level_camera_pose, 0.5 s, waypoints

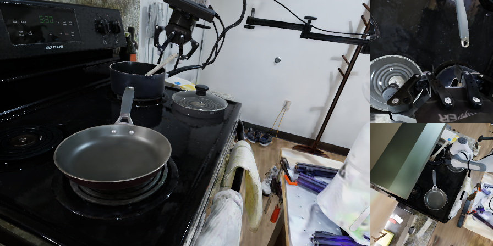R -37 138 680, -25 96 -10, -97 -25 4, 47. Camera 300, 5 44 90, 99 -12 0
R491535420475596490403475504047

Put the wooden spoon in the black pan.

R490528458496600499422497562047
